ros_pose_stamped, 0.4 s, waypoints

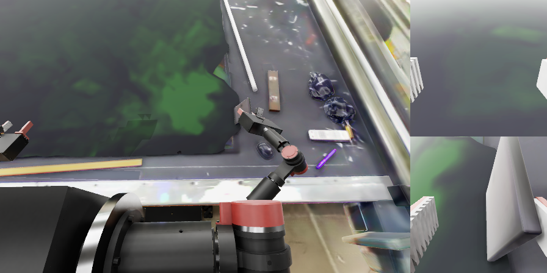R 464 -483 93, 82 26 -51, -1 -89 -46, 56. L 397 413 142, 94 2 -33, 0 -100 -5, 70. Camera 36 -297 759, 43 -1 -90, -2 -100 0
right_pose: {position: {x: 0.4645, y: -0.4834, z: 0.0926}, orientation: {x: -0.861, y: 0.115, z: -0.450, w: 0.209}}
right_gripper: {position: 0.0562}
left_pose: {position: {x: 0.3972, y: 0.4129, z: 0.1417}, orientation: {x: -0.816, y: 0.014, z: -0.578, w: 0.021}}
left_gripper: {position: 0.0700}

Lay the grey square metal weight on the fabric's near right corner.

right_pose: {position: {x: 0.4742, y: -0.4849, z: 0.0877}, orientation: {x: -0.869, y: 0.094, z: -0.453, w: 0.175}}
right_gripper: {position: 0.0168}
